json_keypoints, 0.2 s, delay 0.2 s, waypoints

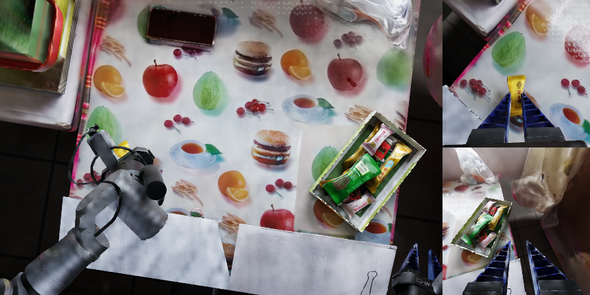R 254 -339 144, 79 -16 -59, -21 -98 -1, 33. L 349 328 44, 30 30 -90, 69 -72 -1, 21. Camera 363 105 1084, 4 1 -100, 15 -99 0
{"right": {"points": [158.7, -319.9, 215.2, 259.0, -313.6, 144.6, 248.2, -365.3, 144.3]}, "left": {"points": [313.2, 291.9, 152.4, 363.4, 313.4, 43.6, 334.9, 343.0, 44.0]}}

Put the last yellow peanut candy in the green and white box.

{"right": {"points": [158.7, -319.9, 215.1, 259.3, -314.1, 144.8, 248.5, -365.9, 144.9]}, "left": {"points": [315.2, 291.1, 183.0, 362.9, 316.9, 75.1, 343.5, 337.4, 75.1]}}
